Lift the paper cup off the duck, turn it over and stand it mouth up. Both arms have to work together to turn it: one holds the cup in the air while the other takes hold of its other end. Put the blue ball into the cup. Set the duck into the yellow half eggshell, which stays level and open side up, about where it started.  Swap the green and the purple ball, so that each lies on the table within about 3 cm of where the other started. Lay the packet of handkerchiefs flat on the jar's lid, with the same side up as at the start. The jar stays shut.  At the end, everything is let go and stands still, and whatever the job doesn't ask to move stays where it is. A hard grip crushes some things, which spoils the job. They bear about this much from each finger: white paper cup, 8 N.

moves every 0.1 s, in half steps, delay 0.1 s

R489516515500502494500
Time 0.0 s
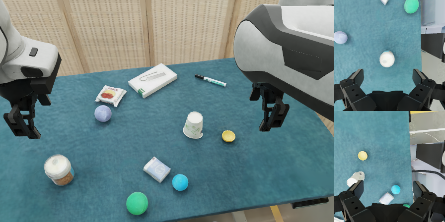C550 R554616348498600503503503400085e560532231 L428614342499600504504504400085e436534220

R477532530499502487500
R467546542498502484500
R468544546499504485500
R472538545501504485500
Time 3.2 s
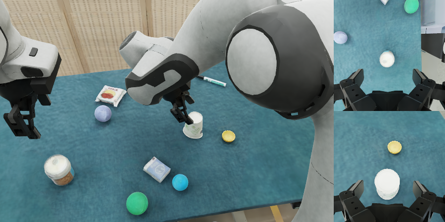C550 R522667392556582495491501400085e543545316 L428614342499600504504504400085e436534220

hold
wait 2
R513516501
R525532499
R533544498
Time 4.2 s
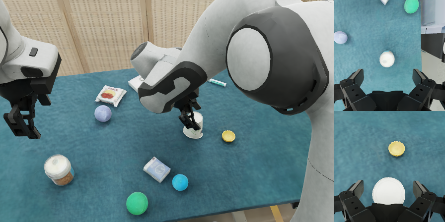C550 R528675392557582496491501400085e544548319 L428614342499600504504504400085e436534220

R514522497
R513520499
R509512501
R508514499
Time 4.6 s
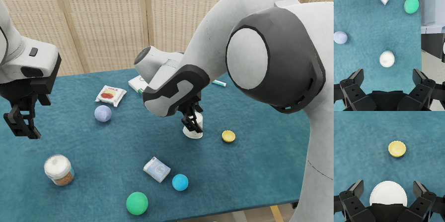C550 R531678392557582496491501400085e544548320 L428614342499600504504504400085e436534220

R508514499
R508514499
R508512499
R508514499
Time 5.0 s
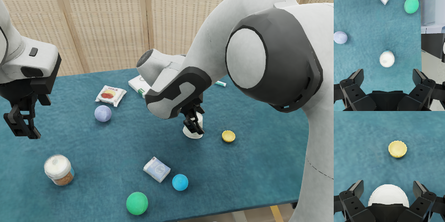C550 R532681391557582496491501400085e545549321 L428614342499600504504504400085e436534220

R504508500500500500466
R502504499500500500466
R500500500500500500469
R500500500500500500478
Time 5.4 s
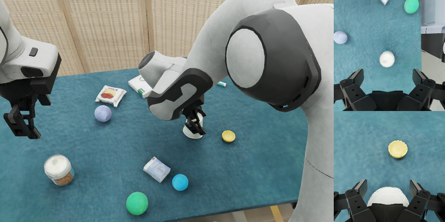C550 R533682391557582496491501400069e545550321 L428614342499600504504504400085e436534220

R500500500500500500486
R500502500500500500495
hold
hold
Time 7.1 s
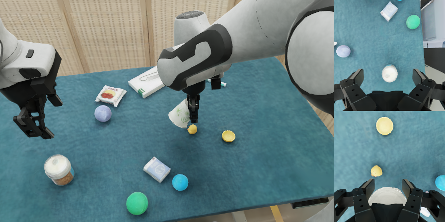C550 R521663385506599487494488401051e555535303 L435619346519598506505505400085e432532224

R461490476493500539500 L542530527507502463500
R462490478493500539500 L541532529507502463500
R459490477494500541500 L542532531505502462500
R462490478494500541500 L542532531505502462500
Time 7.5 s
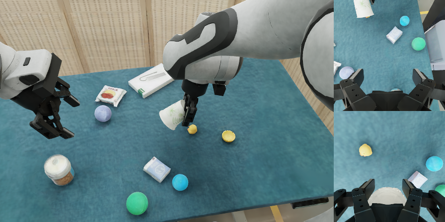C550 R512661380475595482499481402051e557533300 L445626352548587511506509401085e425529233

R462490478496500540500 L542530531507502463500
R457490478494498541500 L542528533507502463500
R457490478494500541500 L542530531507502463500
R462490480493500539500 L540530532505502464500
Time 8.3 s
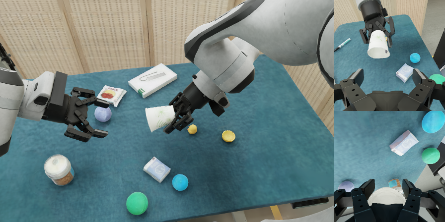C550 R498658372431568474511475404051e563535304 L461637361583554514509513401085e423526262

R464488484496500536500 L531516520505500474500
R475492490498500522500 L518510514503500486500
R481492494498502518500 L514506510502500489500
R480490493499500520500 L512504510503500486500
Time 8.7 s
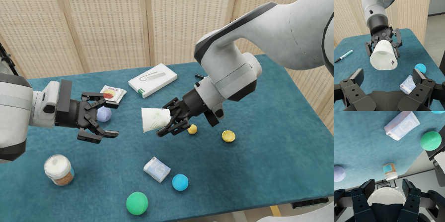C550 R492657368419551472516475405051e567538308 L466640364590540515510514401085e429527276

R482492492497500520500 L516508509503502486500
R490496495499500513500 L510512509502502493500
R487492499499502513500 L509502507502500493500
R485490495499502513500 L512500504501500491500
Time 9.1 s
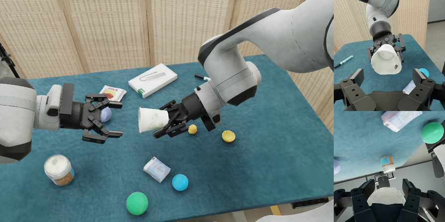C550 R489656367413541472519475405051e570540311 L469642366593533515511514402085e432529282

R485494493499500515500 L514506503501500491500
R488496496499500513500 L513508506501500491500
R491494499499500509500 L507502506502500495500
R496496501 L500502504
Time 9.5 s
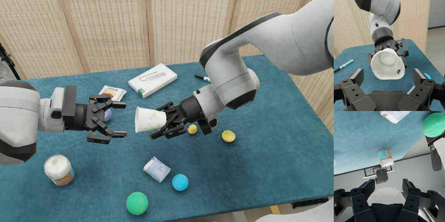C550 R487655365410533471522475406051e571542313 L472642366595527515511514402085e433530285

R499496503 L497500503
R499496503
hold
hold
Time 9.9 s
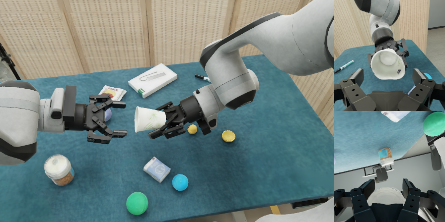C550 R486655366410532471522476405051e571542314 L472642366595527515511515402085e434530286

hold
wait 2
L519502506
L536504510
L545508513
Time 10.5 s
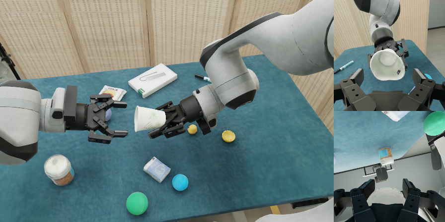C550 R486654366410532471522476405051e571542314 L474642367595526515511515402085e434530286

L538512509
L522508507
L517504504
L517504504
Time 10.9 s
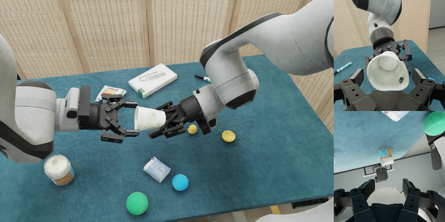C550 R486654366410532471522476405051e571542313 L480644368595526515511515402085e437531288

L517506504
L514506503
L512504504
L514504503
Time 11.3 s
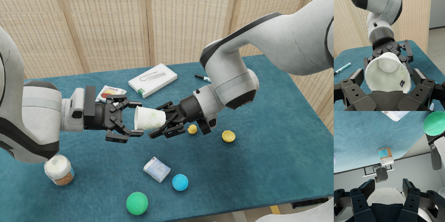C550 R486654366410532471522476405051e571542313 L483645369595526515511515402085e438531289

L517506504
L510504505499500498479
L503502503499500498479
L498500501500500500482
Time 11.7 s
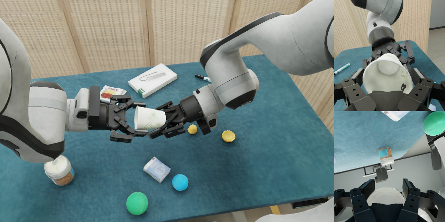C550 R486654366410532471522476405051e571542313 L486645369595526515511514402078e439532289

L498498501500498500491
hold
hold
hold
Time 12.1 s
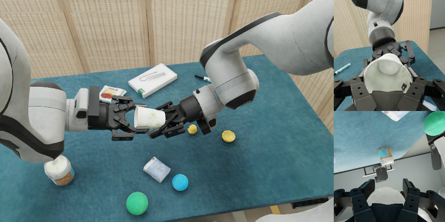C550 R486654366410532471522476405051e571542313 L485645369595526515512514402064e439532289

hold
hold
R500500500500500500529
R500500500500500500529
R500500500500500500526
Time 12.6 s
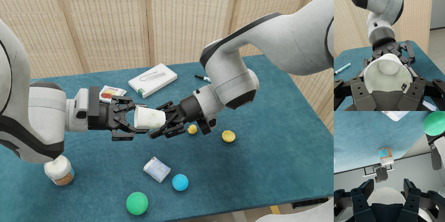C550 R486654366410532471522476405058e571542313 L485645369595526515512514402064e439532289

R500500500500500500518
R525506503500500500510
R550514507
R566518511502500493500 L480496497499500503500
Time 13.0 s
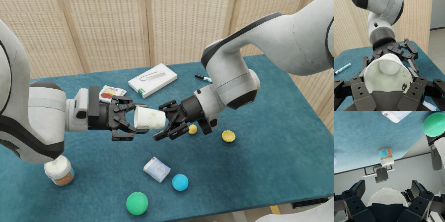C550 R489655366410532472521476405080e572542313 L485645369595526515512514402064e438531289

R561518513505500485500 L457490493500500504500
R545516517508498471500 L447494490497502520500
R539514519510498464500 L453502490495502532500
R538516522511498462500 L470514494493500539500
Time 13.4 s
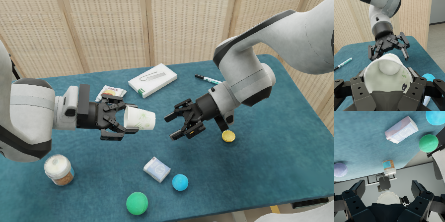C550 R502659370417549474517478404080e571540310 L476645368591539515510514401064e435529283

R539520524512500463500 L476524492493500537500
R538522528512500463472 L474536493493502537500
R537520529511500462472 L477534496493502537500
R535520530511500462475 L480534499493500537500
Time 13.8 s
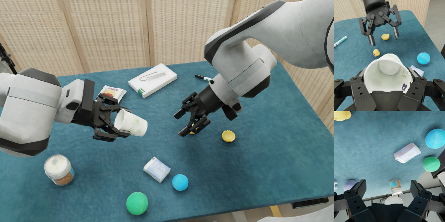C550 R509662375431569479513482402073e566536305 L471650367579560513507512401064e433527277

R534522532513500461484 L482536498493500539500
R534526532511500462492 L486540497493502537500
R534526532511500462500 L484540497493502537500
R532526533512500463500 L484542497493500537500
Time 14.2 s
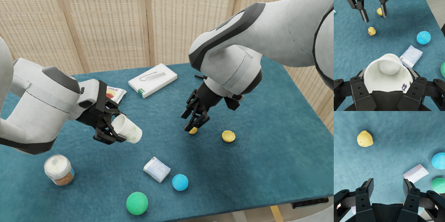C550 R516667382452587486508488401052e562535304 L468657367560579509504509400064e434527276

R532528535512500463500 L485542499493500539500
R527532531512500463500 L489540500493500539500
R524532529511500466500 L489542500493500539500
R517532523509500469500 L489542500493500539500
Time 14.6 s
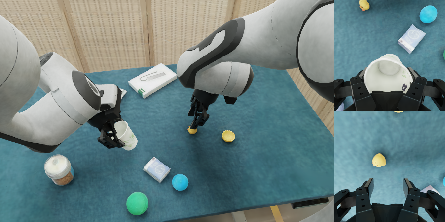C550 R522672388476597494507495400052e558536306 L465665367537593506502505400064e439528279

R519530521508500471500 L489542500491500540500
R513532517509500473500 L489542500491500540500
R506528511509500477500 L491538504492500535500
R505518507506500487500 L493524503496500523500
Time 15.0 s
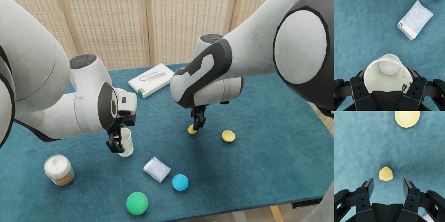C550 R525678391495600500506500400052e554538309 L463674367511599501502501400064e445530284

R502506506 L494518502499500513500
R506500504 L493518498498502507500
L493524498498502507500
L496518501498500507500
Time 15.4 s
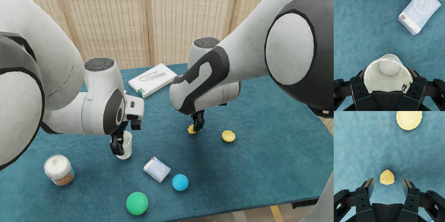C550 R525679391499600501506501400052e553539310 L462678367502600500501500400064e449532287

L499514503
L498514501
L497518499
L499518503
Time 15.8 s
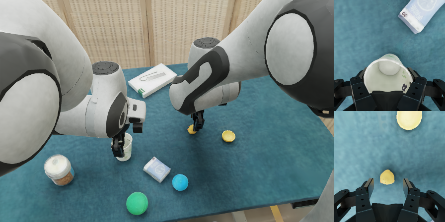C550 R525679391499600501506501400052e553539310 L462681367499600499502499400064e451533289

L499512503
L496508501
L498504501
hold
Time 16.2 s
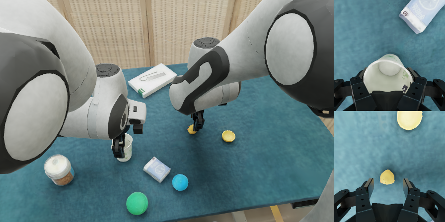C550 R525679391499600501506501400052e553539310 L462682367499600499502499400064e452534290

hold
hold
hold
hold
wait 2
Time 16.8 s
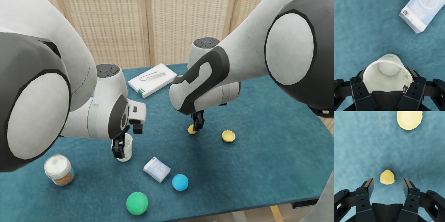C550 R525679391499600501506501400052e553539310 L462682367499600499501499400064e452534291

hold
L500500500500500500521
L500500500500500500521
R497514503 L500500500500500500518
R494528507 L500498500500500500510
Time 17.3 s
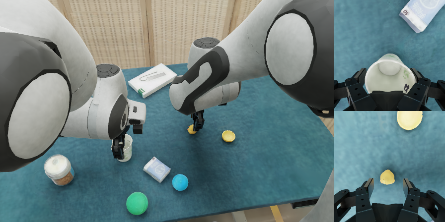C550 R525680391499600501506501400052e553539311 L462682367499600499501499400079e452534290

R494536507 L500474500
R497532503 L500452500
R501522502 L500428496
R500518500 L498424494
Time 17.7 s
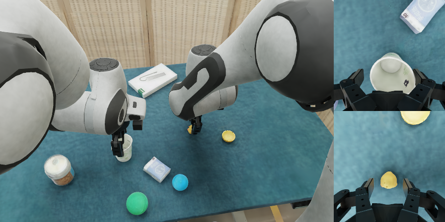C550 R524687392499600501506501400052e552543315 L462674368500600499501499400085e448532286

R500514500 L498444494
R500506500499502498460 L499452496
R501500502499502498460 L499454496
R501498502499500498460 L500466496
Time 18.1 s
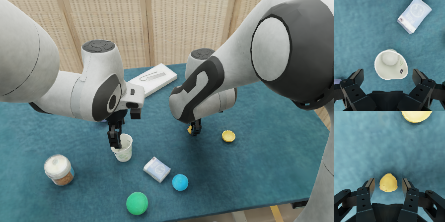C550 R524689392499600501506501400044e552544317 L462664368499600499501499400085e441528279

R502500499498500501460 L499486496
R502500499498500501469 L499506496
R501500497498500501477 L499504498
R505474496500500500477 L519510488499512498491
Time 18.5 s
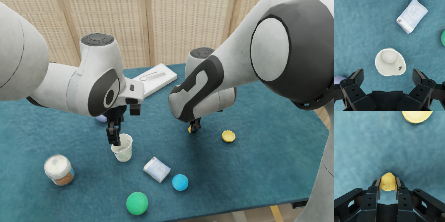C550 R524688392500600501506501400023e552543315 L462661367499600499501499400085e440528277

R507450497500500500477 L538520477499524498491
R528436489 L555528471499530498493
R543446484 L554528473502530499500
R559468480 L552524474500530500500
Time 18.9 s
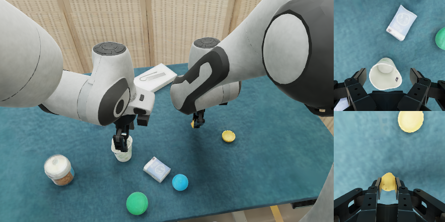C550 R529678391500600501505501400023e554538309 L472666362499600499480499402076e442528278

R559474482 L551522472500530500500
R555476481 L550522473500530500500
R555480481 L545524477502528499500
R551488483 L537524479500524500500
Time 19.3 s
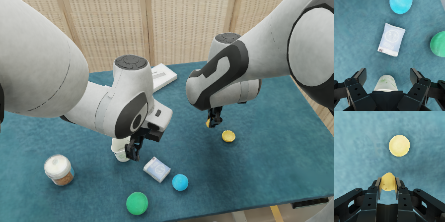C550 R540674388500600501505501400023e557535304 L481670357499600499462499408076e446529279

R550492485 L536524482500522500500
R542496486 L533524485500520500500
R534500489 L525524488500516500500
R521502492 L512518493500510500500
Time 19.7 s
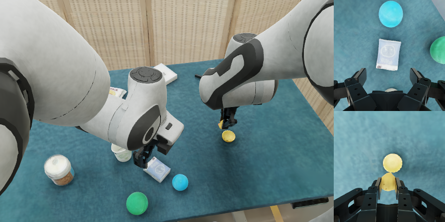C550 R550673386500600500506500400023e559533300 L488674354499600499447498415076e451530280

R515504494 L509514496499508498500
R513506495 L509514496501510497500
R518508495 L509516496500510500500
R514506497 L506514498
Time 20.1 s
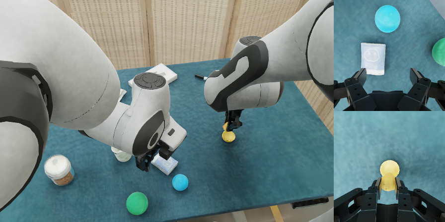C550 R554674384500600500506500400023e560533300 L490677352499600499441499419076e453531282

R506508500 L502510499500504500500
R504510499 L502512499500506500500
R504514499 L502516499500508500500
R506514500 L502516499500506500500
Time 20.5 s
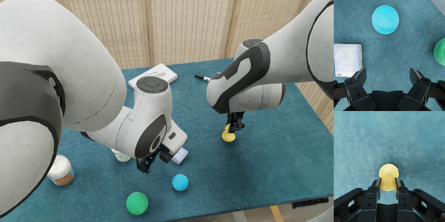C550 R555676384500600500505500400023e560534301 L491680352499600499438498422076e455532283

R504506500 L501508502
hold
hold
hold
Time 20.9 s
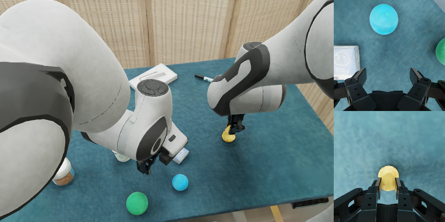C550 R556678384500600501505501400023e561534302 L491681352499600499436498423076e456533284

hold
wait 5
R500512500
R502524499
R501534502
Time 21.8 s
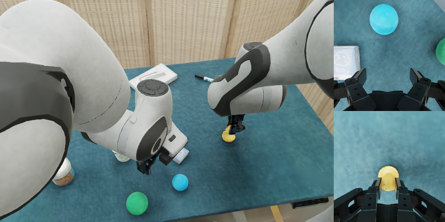C550 R556679384500600501506501400023e561534303 L491681352499600499436498423076e456533284

R501532504
R500524504
R499520503
R497514503
